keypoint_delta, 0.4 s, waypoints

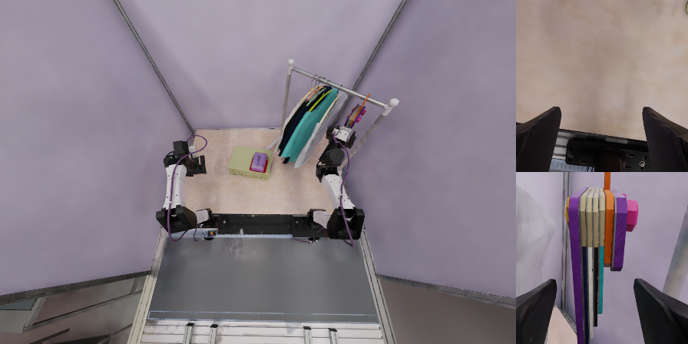R 407 560 522, 55 -39 74, 77 -10 -62, 72. L -367 763 408, -6 91 41, 99 -1 16, 75. Camera 962, -3 88 47, 100 3 0

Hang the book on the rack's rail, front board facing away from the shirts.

R480508465497491499503494493 L501499500503501502494500499
